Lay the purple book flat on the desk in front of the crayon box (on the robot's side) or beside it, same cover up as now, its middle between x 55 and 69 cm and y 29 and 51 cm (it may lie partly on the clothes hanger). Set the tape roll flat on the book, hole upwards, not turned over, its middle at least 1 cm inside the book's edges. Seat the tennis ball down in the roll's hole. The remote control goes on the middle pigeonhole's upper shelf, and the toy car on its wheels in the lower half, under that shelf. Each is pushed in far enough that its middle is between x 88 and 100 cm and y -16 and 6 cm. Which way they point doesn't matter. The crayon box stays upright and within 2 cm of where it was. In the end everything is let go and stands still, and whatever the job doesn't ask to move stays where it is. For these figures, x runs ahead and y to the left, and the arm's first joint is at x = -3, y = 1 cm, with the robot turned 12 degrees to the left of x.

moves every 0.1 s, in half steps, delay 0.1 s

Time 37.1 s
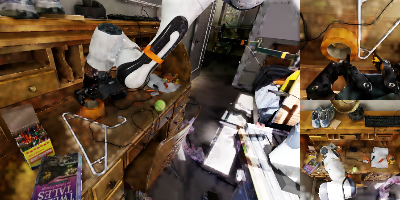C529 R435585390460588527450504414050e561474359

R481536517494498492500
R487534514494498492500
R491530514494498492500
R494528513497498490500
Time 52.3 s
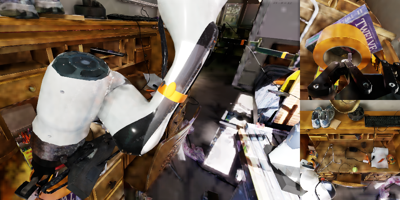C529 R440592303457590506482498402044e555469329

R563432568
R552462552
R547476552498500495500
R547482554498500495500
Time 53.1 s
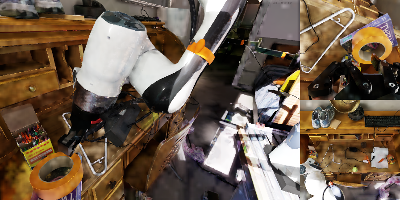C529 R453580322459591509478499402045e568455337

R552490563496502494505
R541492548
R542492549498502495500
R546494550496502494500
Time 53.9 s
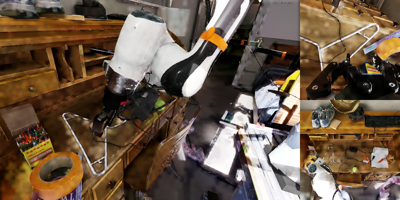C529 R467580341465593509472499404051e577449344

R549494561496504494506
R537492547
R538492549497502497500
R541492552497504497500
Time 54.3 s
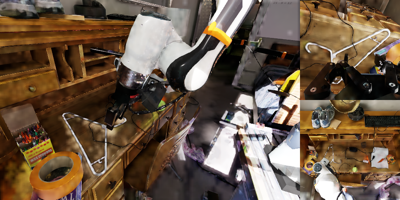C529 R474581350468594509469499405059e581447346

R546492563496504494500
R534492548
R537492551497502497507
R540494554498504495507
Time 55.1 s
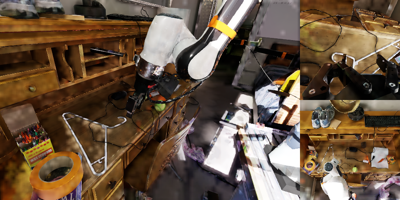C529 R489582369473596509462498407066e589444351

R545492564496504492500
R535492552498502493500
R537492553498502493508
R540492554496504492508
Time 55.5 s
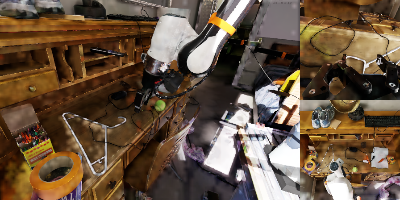C529 R495582378476597509459498409066e593443353

R545492564496504492507
R534492550498502493500
R535492552498502493500
R536492555496504492500
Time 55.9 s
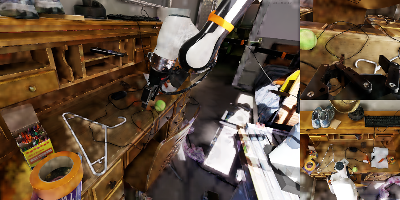C529 R503582388479597509456499410074e596442354

R544492564494504492500
R531490551496502494500
R532494555496502494507e509498503
R531496557496502494507e506500506
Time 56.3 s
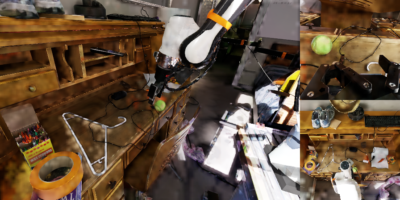C529 R510583397482598509453499412074e599442356

R537498566496504494506
R536506574496504492500
R531512576496502494500
R522516571496502494500
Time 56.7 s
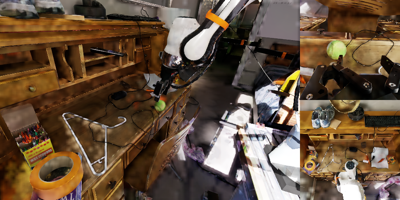C529 R518584406486599509449500414081e600442357

R509516554
R497522546
R489526538496496499500
R488528536496496499500
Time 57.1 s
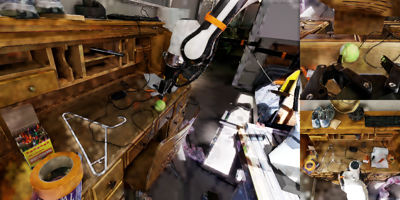C529 R523586413488599509447501415081e601443360

R486528535
R484526533
R483522530
R481520530
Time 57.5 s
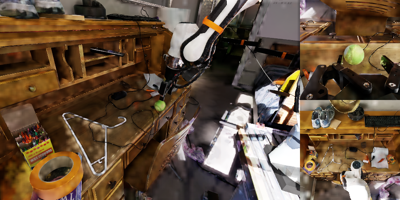C529 R525589416489599508447501415081e600445363

R481520530
R481518530
R481516525
R480512523
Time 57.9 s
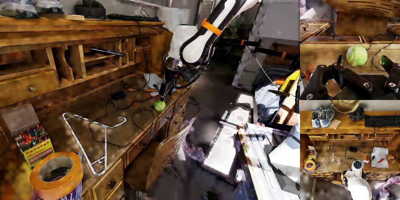C529 R525591417489599507447500415081e600446365

R478510520
R477508517
R477506517
R477506517
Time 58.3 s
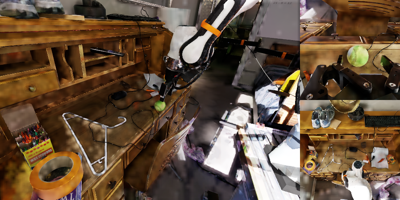C529 R525591418489599507447500415081e599447366

R480506514
R486506510
R492504504
hold
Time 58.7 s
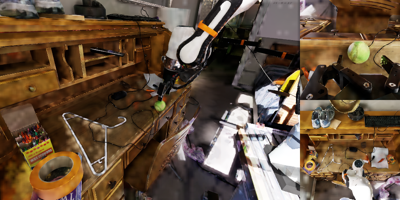C529 R523592420488599507449500414081e599448367

hold
R503496497
R503496497
R503496497
R503496497
R503496497
R503496497
R503496497
R503496497
R503496497
R503496497
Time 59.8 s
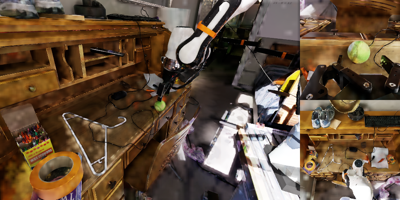C529 R522592420488599507449499414081e598449368

R503498497
hold
hold
hold
hold
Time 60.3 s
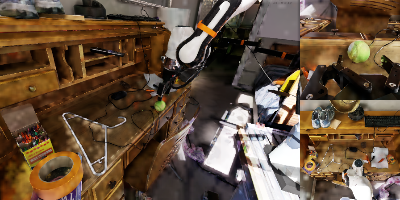C529 R522592420488599507449500414081e598449368

hold
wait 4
R492528506
R487558508
R484568509
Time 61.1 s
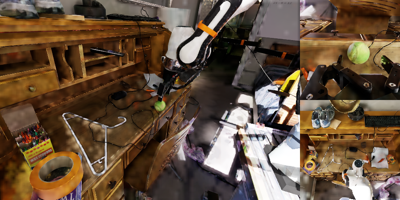C529 R523592420489599507449500414081e598449368

R479572512
R478568516
R476554519
R478544520
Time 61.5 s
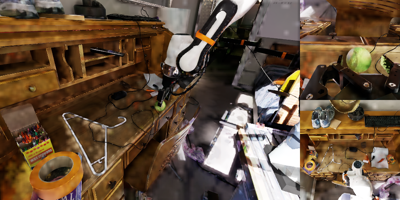C529 R523599419489599506449500414081e595452371

R481532519
R481524517
R484518516
R484516516
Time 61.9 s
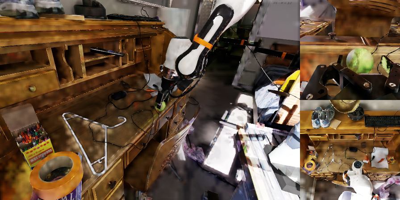C529 R522603419489599506449500414081e594454373

R487516514
R487518514
R488518511499502502460
R491514507499502502460
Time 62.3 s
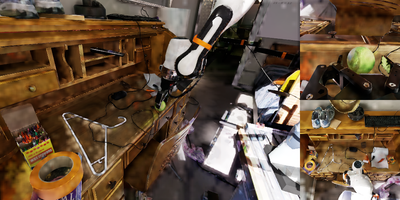C529 R521603421489599507449500414080e593455374

R494508504499500502460
R497502503500500500460
R500498500500500500460
R503498499500500500460
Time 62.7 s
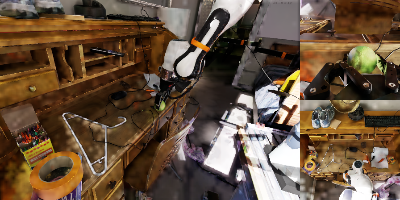C529 R520605421488599506448499414061e592457375

R503498499500500500460
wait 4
R503474497
R506450496
R508428496
R513410492
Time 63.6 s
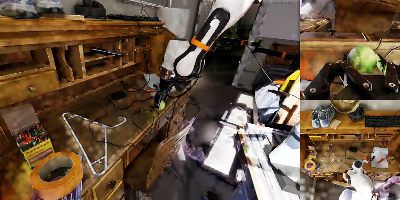C529 R519603422487599507448499414061e593456374

R519426488
R521448482
R522470480498498495490
R520484479495498496490
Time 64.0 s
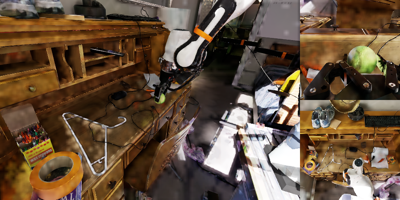C529 R519595423486599509447500415061e596452371

R517488482495498496490
R514488484495498496490
R512486489
R509488493
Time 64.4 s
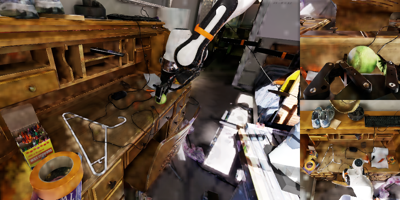C529 R520594421488599507448499415061e597451370

R506492496
R503496499
hold
hold
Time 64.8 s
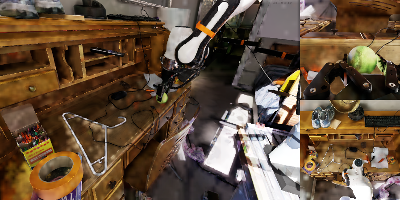C529 R522592421489599506448499414061e598449369

R497504501
R497504501
R497504501
R497504501
R497504501
R497504501
R497504501
R497504501
R497504501
R497504501
R497502503
R497500503
R497500503
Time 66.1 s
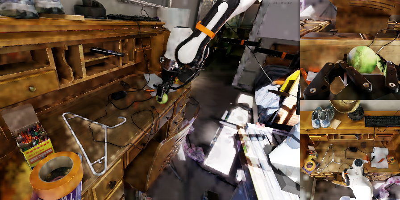C529 R522593420489599506448499414061e598449369

R496500505
R477494481502498501490
R457490458500494500490
R441486437500492500490
R435482425501494498490
R436480423501494498490
R441478425501494496490
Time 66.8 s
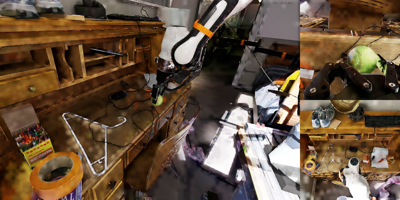C529 R513592412487599505452498412061e595449367

R446476429502494494490
R448474431502496494490
R450474432502496494490
R450472432504494495490
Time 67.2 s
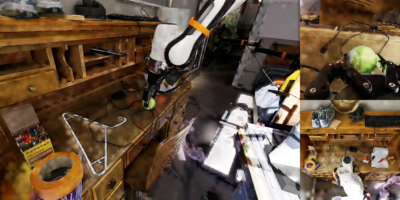C529 R503590400487599503456497410061e591449363

R450472432504494495490
R450472432504494495490
R449474434505494493490
R447474433505494493490
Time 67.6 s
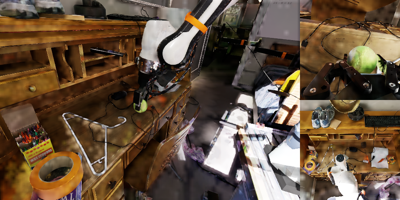C529 R495588390487599502459497409061e588449361

R447476433504494495490
R445478432504496495490
R443482434504496495490e468506470
R443484434502494494490
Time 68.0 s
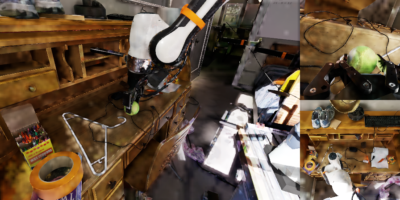C529 R486584378489599502463498407061e585449357

R440488435502494494490
R438488434501496496490
R437490436501496496490
R438490434501496496490
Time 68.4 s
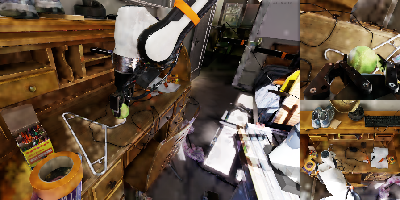C529 R476581365489599502468498405061e580450353

R438492434502496494490
R438492434502496494490
R437492432502496494490
R437494432503496497490
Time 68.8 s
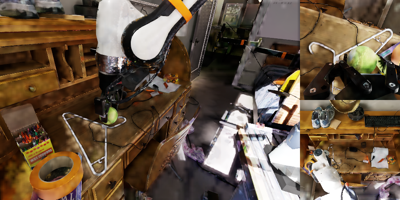C529 R467579354491600501472498404061e575453350

R438494430503496497490
R440496428503496497490
R441498427503496497490
R441498427503496497490
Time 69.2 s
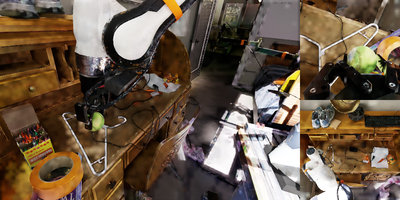C529 R459577342491600500475498403061e570457347

R444502423503496497490
R446506422503496497490e454540463
R447508420503496497490e454540461
R451516422504498495490
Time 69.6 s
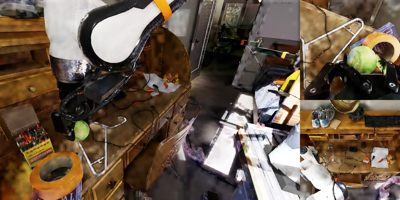C529 R451577330491600499479497402061e564461343

R453522422
R455524429503500497490
R466520457
R476532479505500498490
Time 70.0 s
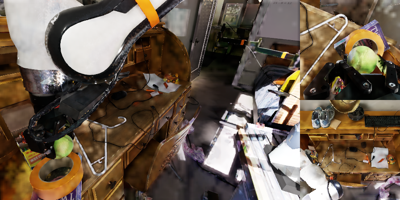C529 R445579316493600498481497402061e559466339

R484540497507502498490
R489544502507502498490
R489542501507502498490
R488536498506502500490
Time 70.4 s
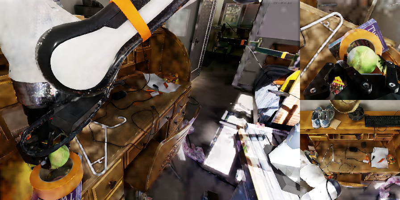C529 R444583314494600498482497402061e556470338

R487526500508502503490
R487522500508502503490
R487520502507502505490
R487520502505502504490
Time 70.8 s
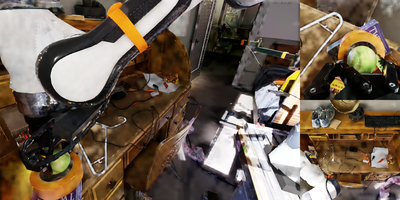C529 R444588314495600498482497402061e554473337

R489516502505502504490
R489516502505502504490
R489514502505502504490
R489510502507502505490
